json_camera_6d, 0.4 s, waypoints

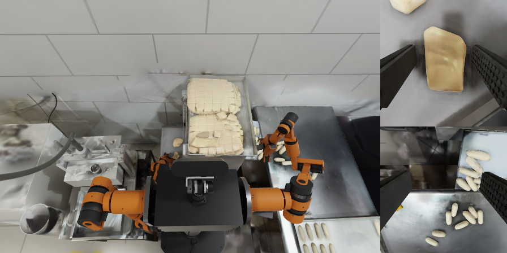R 406 162 1224, -3 46 89, -3 -89 46, 72. L -112 225 1566, 32 -6 95, 85 46 -26, 61. Camera 1492, 1 -50 -87
{"right": {"position": [0.406, 0.162, 1.224], "rotation": [-0.999, 0.011, -0.035, -0.025, -0.887, 0.462], "gripper": 0.072}, "left": {"position": [-0.112, 0.225, 1.566], "rotation": [0.420, -0.887, -0.192, 0.851, 0.458, -0.257], "gripper": 0.061}}

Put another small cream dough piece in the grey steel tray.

{"right": {"position": [0.408, 0.163, 1.223], "rotation": [-0.999, 0.012, -0.035, -0.027, -0.887, 0.461], "gripper": 0.072}, "left": {"position": [-0.112, 0.087, 1.522], "rotation": [0.525, -0.840, -0.138, 0.788, 0.541, -0.294], "gripper": 0.062}}
